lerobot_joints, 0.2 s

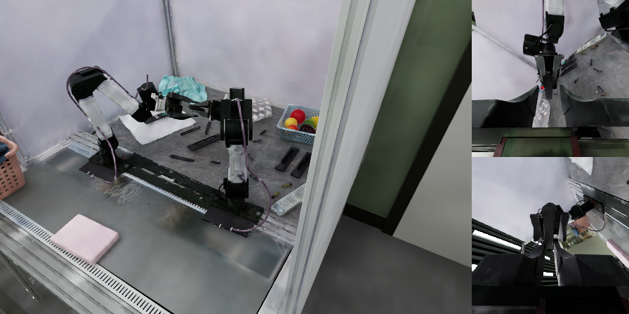R joints 26 79 43 13 -63 107, 220 -19 244, 1 98 -19, -60 -14 -78, 16. L joints -36 82 26 70 53 42, 227 -4 235, 2 -99 16, -59 -14 -80, 50. Camera -712 -644 902, 70 33 -64, 43 -90 0
{"right_j1.pos": 25.8, "right_j2.pos": 79.1, "right_j3.pos": 43.3, "right_j4.pos": 12.8, "right_j5.pos": -62.6, "right_j6.pos": 106.5, "right_grip.pos": 18, "left_j1.pos": -36.2, "left_j2.pos": 81.8, "left_j3.pos": 25.9, "left_j4.pos": 70.0, "left_j5.pos": 52.6, "left_j6.pos": 42.3, "left_grip.pos": 56}

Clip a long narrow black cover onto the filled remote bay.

{"right_j1.pos": 25.8, "right_j2.pos": 79.1, "right_j3.pos": 43.3, "right_j4.pos": 12.8, "right_j5.pos": -62.6, "right_j6.pos": 106.5, "right_grip.pos": 0, "left_j1.pos": -36.1, "left_j2.pos": 81.8, "left_j3.pos": 26.0, "left_j4.pos": 68.7, "left_j5.pos": 52.0, "left_j6.pos": 42.7, "left_grip.pos": 56}
